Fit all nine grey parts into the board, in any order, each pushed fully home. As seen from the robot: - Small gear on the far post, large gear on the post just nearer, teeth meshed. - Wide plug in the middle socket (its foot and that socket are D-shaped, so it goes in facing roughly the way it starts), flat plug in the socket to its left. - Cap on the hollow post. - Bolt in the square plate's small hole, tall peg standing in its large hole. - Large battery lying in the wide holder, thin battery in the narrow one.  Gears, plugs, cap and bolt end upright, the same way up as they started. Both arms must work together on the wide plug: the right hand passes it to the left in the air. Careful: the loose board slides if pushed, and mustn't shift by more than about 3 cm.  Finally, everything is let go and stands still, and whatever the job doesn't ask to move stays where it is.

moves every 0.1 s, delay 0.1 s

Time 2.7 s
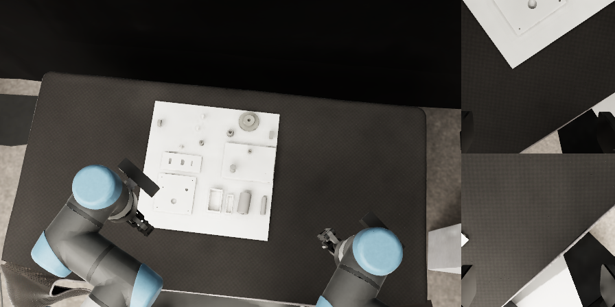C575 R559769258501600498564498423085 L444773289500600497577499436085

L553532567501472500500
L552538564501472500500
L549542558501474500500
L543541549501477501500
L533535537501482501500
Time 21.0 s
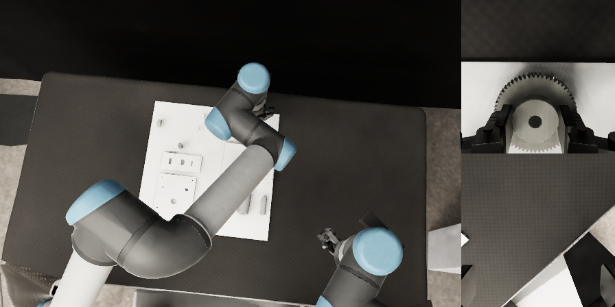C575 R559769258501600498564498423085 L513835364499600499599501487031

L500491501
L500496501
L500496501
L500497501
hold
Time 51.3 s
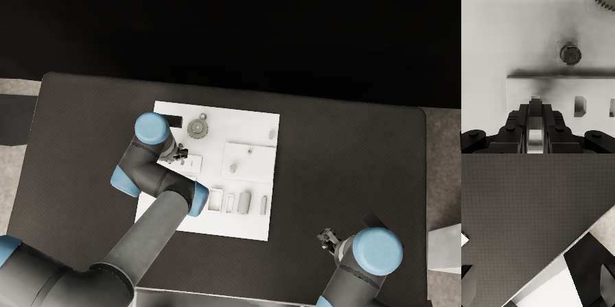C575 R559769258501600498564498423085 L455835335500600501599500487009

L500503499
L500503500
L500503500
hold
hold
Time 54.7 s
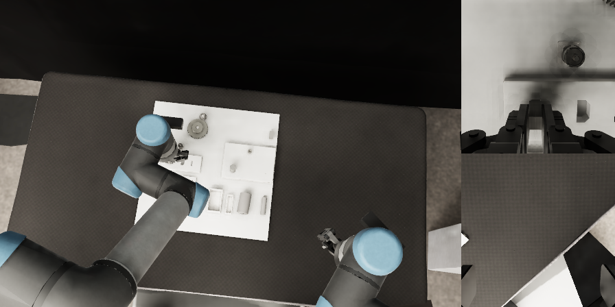C575 R559769258501600498564498423085 L455838334500600501599500487009

L500502500
hold
L500501500
hold
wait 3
L500501500500500500514
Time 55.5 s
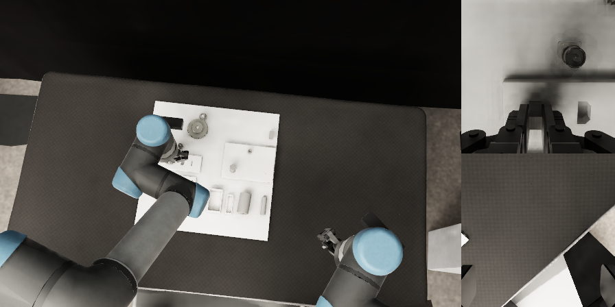C575 R559769258501600498564498423085 L455839334500600501599500487009

L500500500500500500506
L500500500500500500506
hold
hold
hold
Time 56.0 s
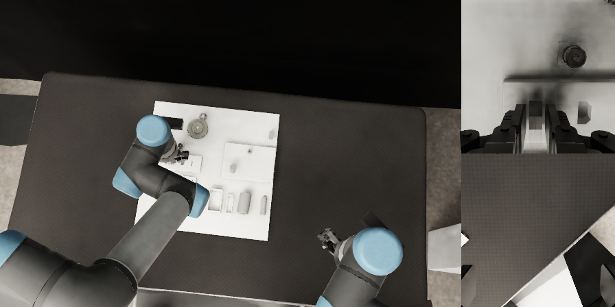C575 R559769258501600498564498423085 L455839334500600501599500487015

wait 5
L500494500
L500488500
L500484500
L501482501500500500514
L501481502500500500514
L501480502500500499514
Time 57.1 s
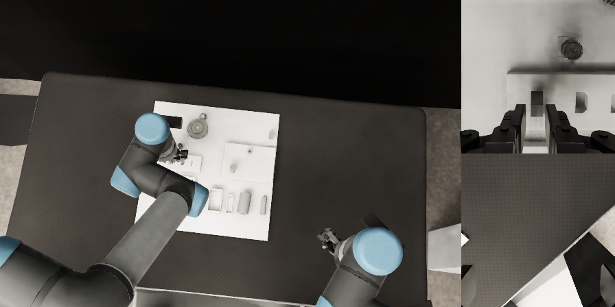C575 R559769258501600498564498423085 L454834334500600500599500487021

L501487502
L501493502
L500497502
L500497502
L500497502
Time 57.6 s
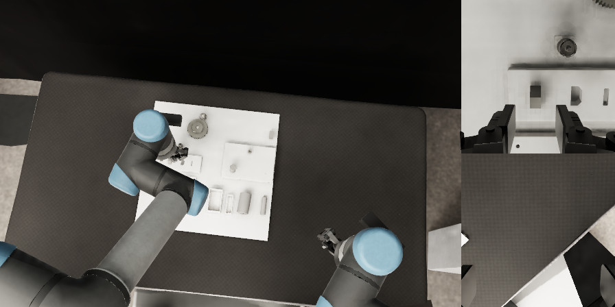C575 R559769258501600498564498423085 L455831334500600500599500487029

L500498502
hold
hold
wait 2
L529498499
L592493492
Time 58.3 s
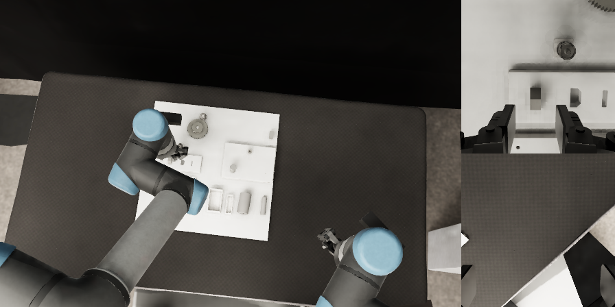C575 R559769258501600498564498423085 L456830334501600500599499487029

L649489478
L611493480
L575497479
L528501490
L522501492
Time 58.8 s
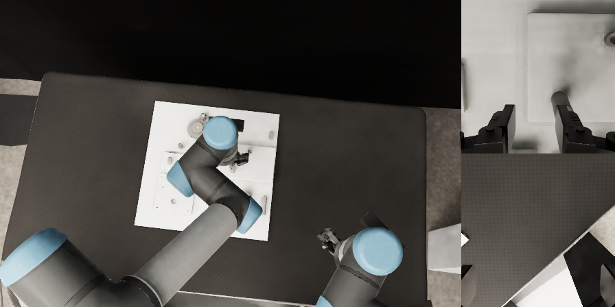C575 R559769258501600498564498423085 L498826328501600501599499487029

L500503499
L501503499
L501503499
L500502499
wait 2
L500510500
L500526501
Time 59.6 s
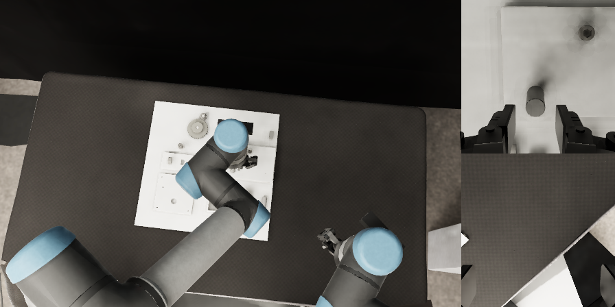C575 R559769258501600498564498423085 L501826326501600500599499487029

L500533501
L499522500
L499508500
hold
hold
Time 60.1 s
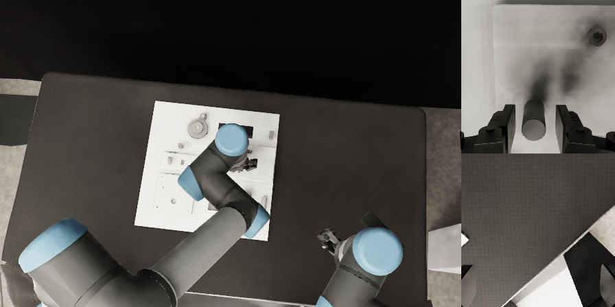C575 R559769258501600498564498423085 L501835327501600500599499487029

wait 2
L499500500500500501470
L499500500500500501470
L499500500500500501471
L501500500500500500485
L500500500500500500485
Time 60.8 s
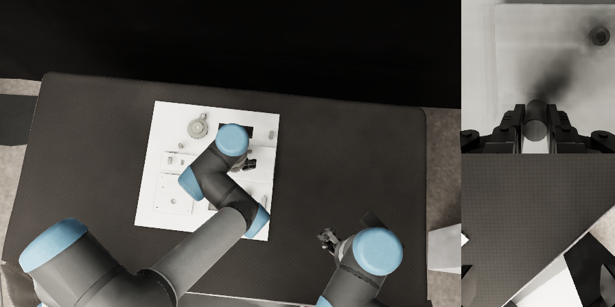C575 R559769258501600498564498423085 L501835327500600500599500487015

L500500500500500500485
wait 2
L500498500
L501497500
L501496500
L501494501
L500492501
L500491501
L501490501
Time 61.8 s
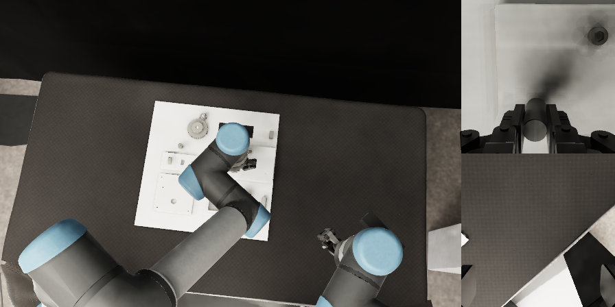C575 R559769258501600498564498423085 L501834327499600500599501487015

L501489501
L501488501
L501488501
L501491501
L501493501
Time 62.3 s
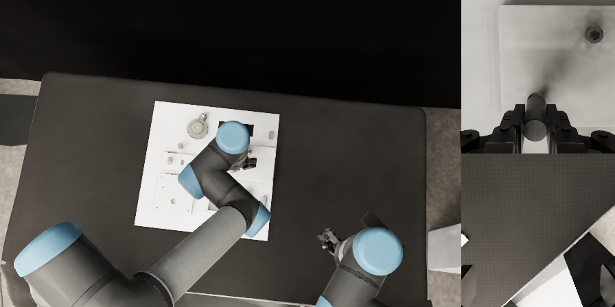C575 R559769258501600498564498423085 L501831327499600500599501487015

L501495501
L501496501
L501496501
L501496501
L501497501
hold
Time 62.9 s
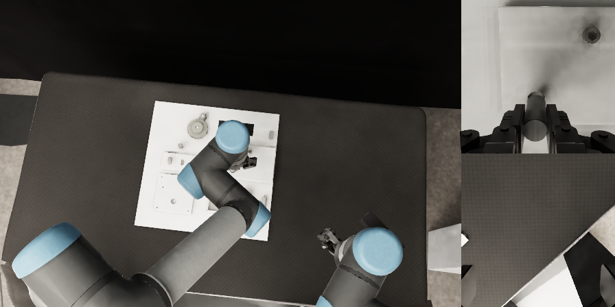C575 R559769258501600498564498423085 L501830327500600500599500487015

hold
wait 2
L490500497
L464499487
L433500474
L410501461
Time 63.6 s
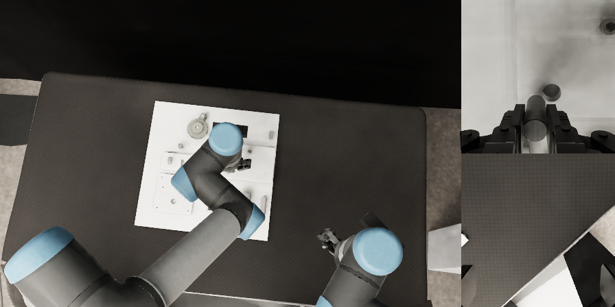C575 R559769258501600498564498423085 L493830324500600500599500487015

L405504454
L416506453
L443506466
L474504483
L492502495
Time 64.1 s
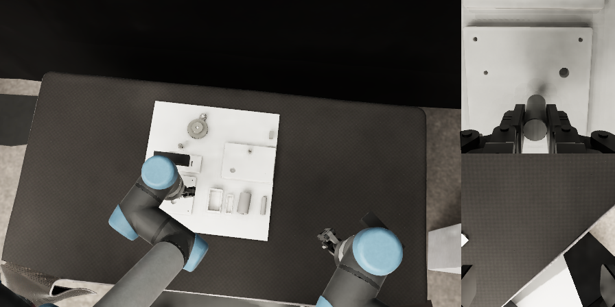C575 R559769258501600498564498423085 L459831307500600501599500487015

L498501499
L498502499
L499502499
L499502499
L499502499
L499501499
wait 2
L499501499
L499502498
L499502497
L500501497
L500501497
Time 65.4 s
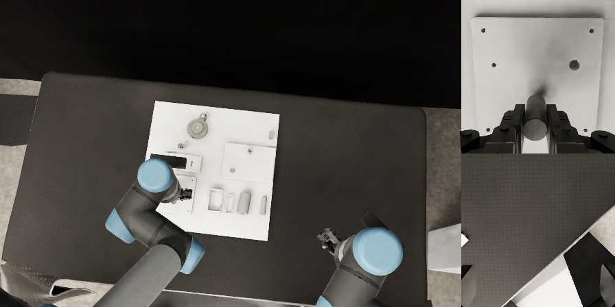C575 R559769258501600498564498423085 L458832306500600500599500487015

L501501498
L501500498
L501500498
L501500497
L502501498
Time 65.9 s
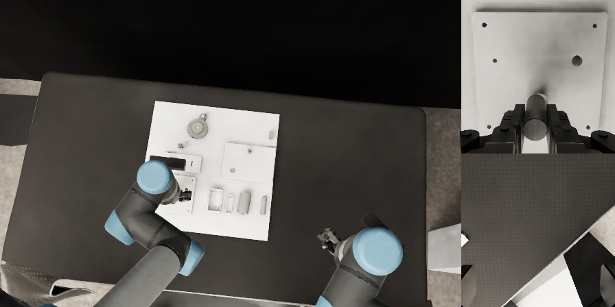C575 R559769258501600498564498423085 L457832305500600500599500487015

L502500499
L502500500
L502501500
L502501500
hold
hold
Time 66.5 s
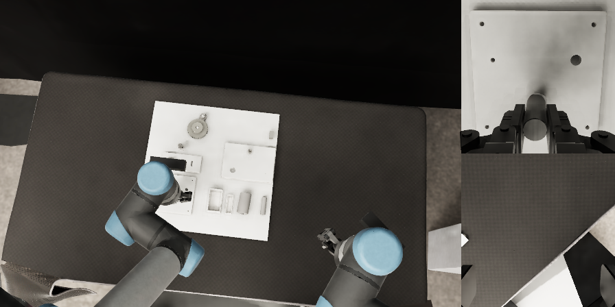C575 R559769258501600498564498423085 L458833305500600500599500487015

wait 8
L500501500
hold
L500501500
L500501500
hold
L500501500
L500501500
L500502500
hold
hold
hold
hold
hold
L500501500
hold
L499502500
L500502500
L500503500
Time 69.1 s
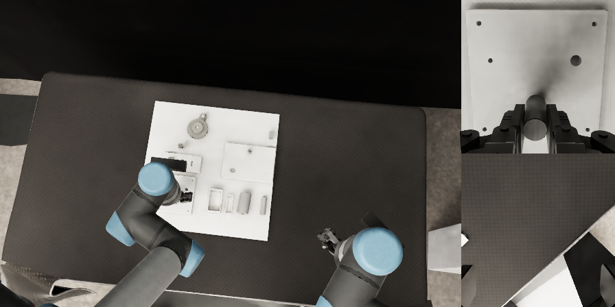C575 R559769258501600498564498423085 L458834304500600500599500487015

L500502500
L499502500
hold
L499502500
hold
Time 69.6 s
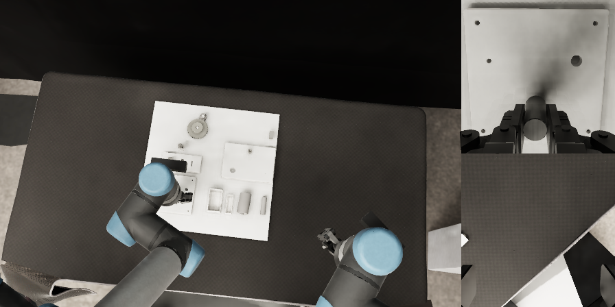C575 R559769258501600498564498423085 L458835304500600500599500487015

hold
hold
hold
L500500500500500501514
L500500500500500501506
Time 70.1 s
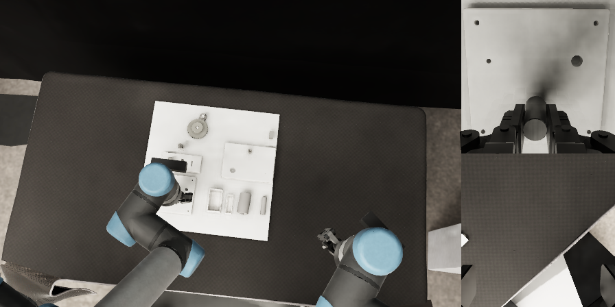C575 R559769258501600498564498423085 L458835304500600500599500487015

L500500500500500500506
hold
hold
hold
hold
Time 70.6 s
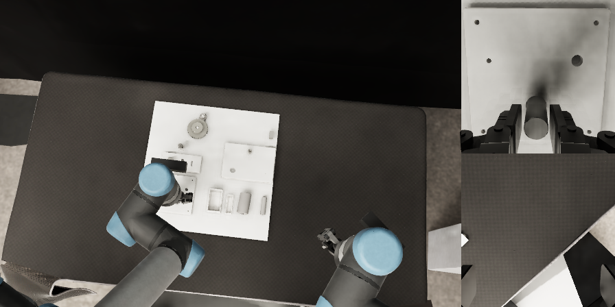C575 R559769258501600498564498423085 L458835304500600500599500487021

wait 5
L500494500
L500488500
L500483501
L501482501
L501484501
L501487501500500500505
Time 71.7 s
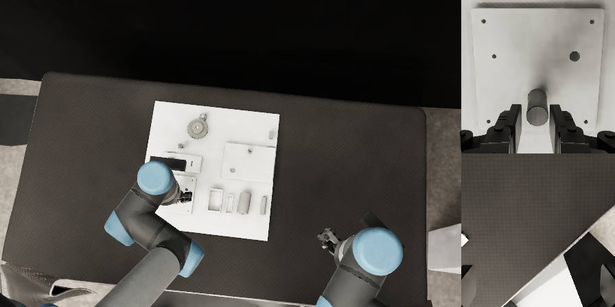C575 R559769258501600498564498423085 L458830304499600500599501487021

L501489501500500500505
L501492502501500500505
L501495501
L501498501
hold
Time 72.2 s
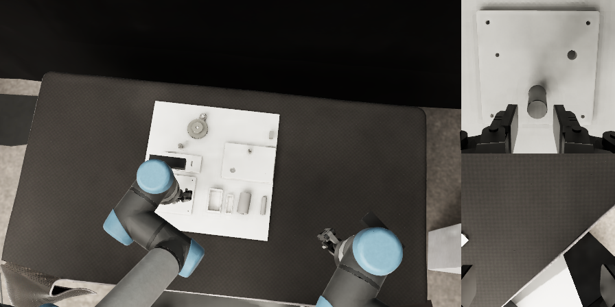C575 R559769258501600498564498423085 L458828304499600500599501487026

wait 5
L506499505
L522497519
L544497538
L565498553
L580502559
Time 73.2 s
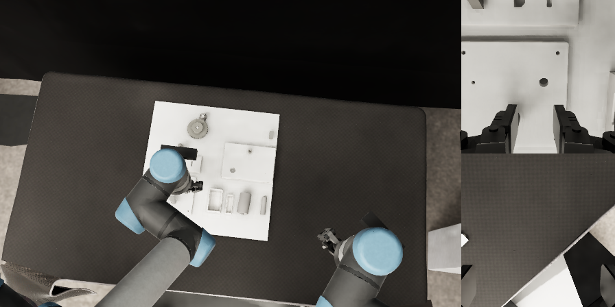C575 R559769258501600498564498423085 L468826313500600501599501487026

L589507559
L589512554
L581515545
L565514533499500500500
L542511520
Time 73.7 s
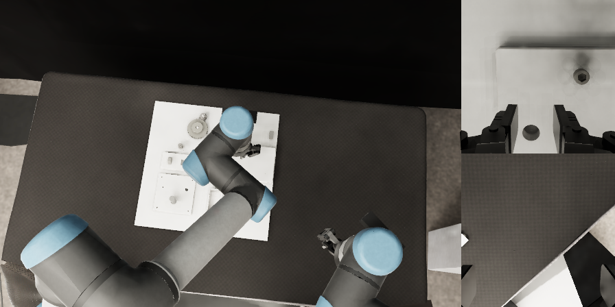C575 R559769258501600498564498423085 L506829337500600501599500487026

L518507508
L504504502
L500502500
L501502500
hold
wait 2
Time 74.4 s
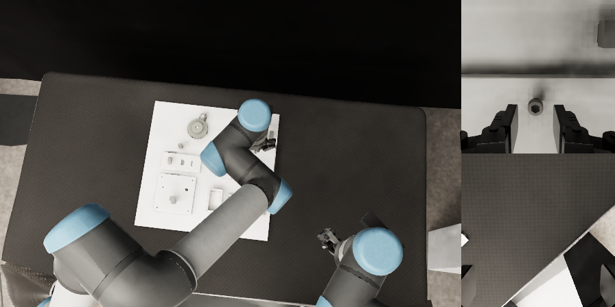C575 R559769258501600498564498423085 L513831340500600500599500487026

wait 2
L500507500
L500518500
L499523500
L499515499
L499506499
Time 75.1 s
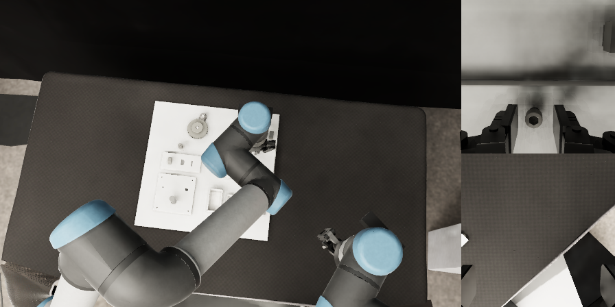C575 R559769258501600498564498423085 L514837340500600500599500487026

L499501499
hold
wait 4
L499500500500500500474
L499500500500500500474
L500500500500500500474
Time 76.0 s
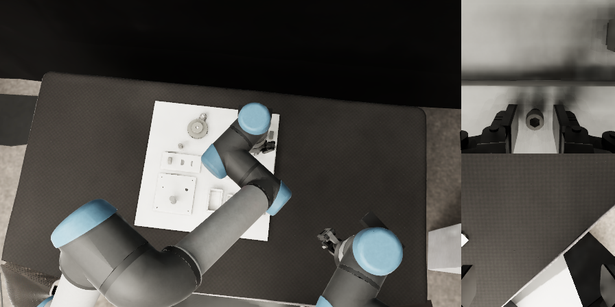C575 R559769258501600498564498423085 L513838340499600500599501487019

L500499500500500500488
L500499500500500500488
L500500500500500500488
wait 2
L500499501
L500498501
L500496501
L500495501
L501493501
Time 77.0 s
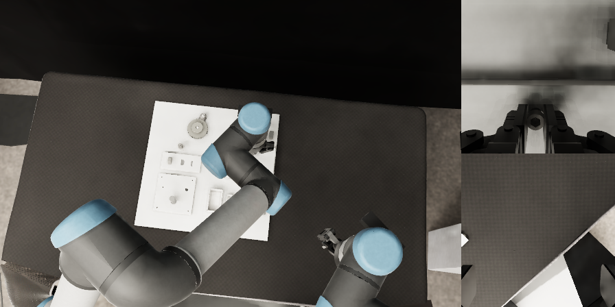C575 R559769258501600498564498423085 L513837340499600500599501487012

L501492501
L500490501
L500489501
L501486501
L501483502
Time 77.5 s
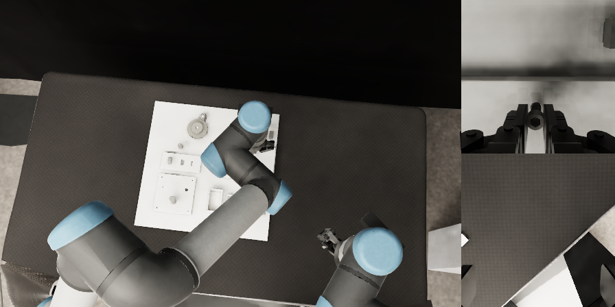C575 R559769258501600498564498423085 L513834340499600500599501487012

L501487502
L501492502
L501497501
L501497501
L501497501
L500497501
L500498501
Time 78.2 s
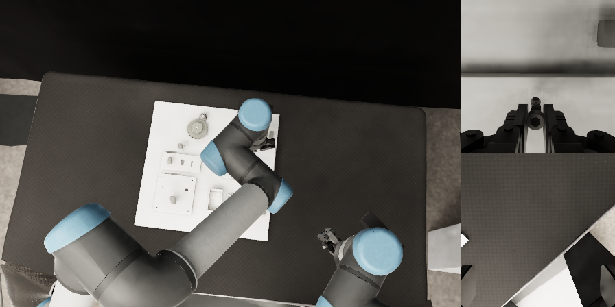C575 R559769258501600498564498423085 L513831340499600500599501487012

hold
hold
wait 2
L493500498
L476500491
L453501480
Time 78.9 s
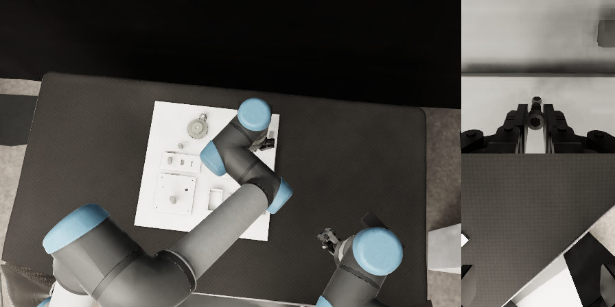C575 R559769258501600498564498423085 L512831339499600500599500487012

L432502469
L420504459
L418506454
L424507453
L438507459
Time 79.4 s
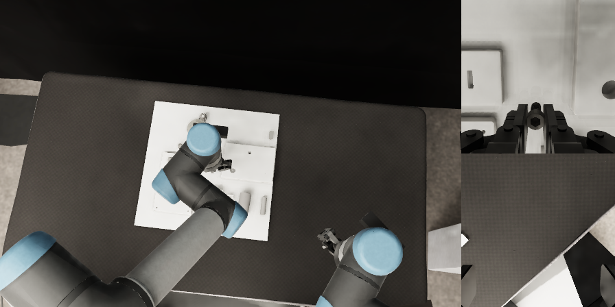C575 R559769258501600498564498423085 L484832326500600500599500487012

L459505471
L481503486
L495501496
L499501499
L499502499
